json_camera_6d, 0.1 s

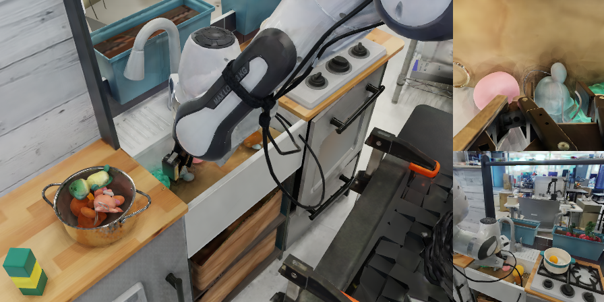R -94 40 996, -21 62 76, -48 61 -63, 49. Camera 823, 0 -69 -72
{"arm": {"position": [-0.094, 0.040, 0.996], "rotation": [0.852, 0.495, -0.169, -0.479, 0.608, -0.633], "gripper": 0.049}}

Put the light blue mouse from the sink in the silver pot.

{"arm": {"position": [-0.099, 0.043, 1.005], "rotation": [0.848, 0.504, -0.163, -0.482, 0.608, -0.630], "gripper": 0.048}}
